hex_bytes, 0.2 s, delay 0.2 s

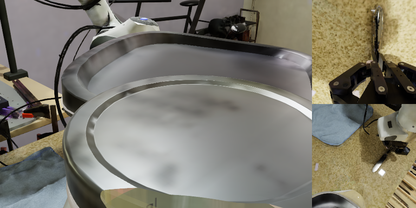R -32 510 845, -1 100 1, 69 0 72, 11. Camera 530, 0 42 91, 100 0 0

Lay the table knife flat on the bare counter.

800800800800800800FF6
